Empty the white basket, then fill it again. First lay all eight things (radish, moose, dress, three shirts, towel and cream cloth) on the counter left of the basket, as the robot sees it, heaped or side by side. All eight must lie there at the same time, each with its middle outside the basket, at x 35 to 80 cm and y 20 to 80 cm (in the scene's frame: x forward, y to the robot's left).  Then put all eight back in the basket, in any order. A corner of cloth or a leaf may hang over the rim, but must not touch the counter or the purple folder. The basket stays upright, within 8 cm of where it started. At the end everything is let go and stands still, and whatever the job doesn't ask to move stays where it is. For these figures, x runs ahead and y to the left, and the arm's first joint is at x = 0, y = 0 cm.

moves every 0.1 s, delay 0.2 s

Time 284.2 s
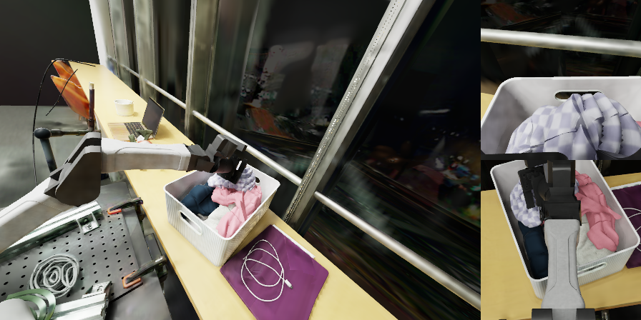C529 R519604396547544577585502447068

R499466494502500498500
R497443491505500496500
R495421489509500494500
R496424491509501493500
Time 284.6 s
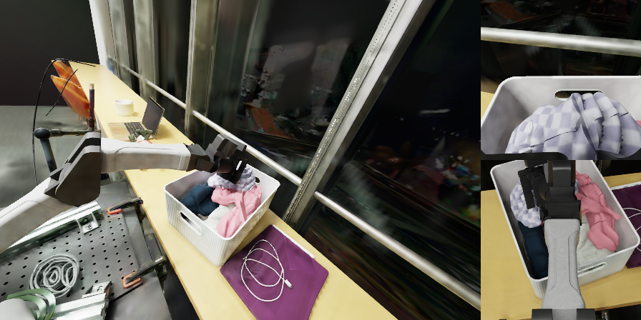C529 R519603396547544576585502447068

R496427493508501492500
R484418499507501492500
R483429501506501494500
R471424503505501496500
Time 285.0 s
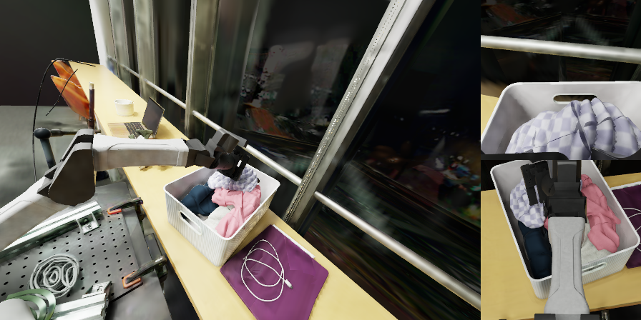C529 R519597393547543577585503447068

R461437506501503499500
R449451513498503501500
R442462517495503503500
R453472513496502503500
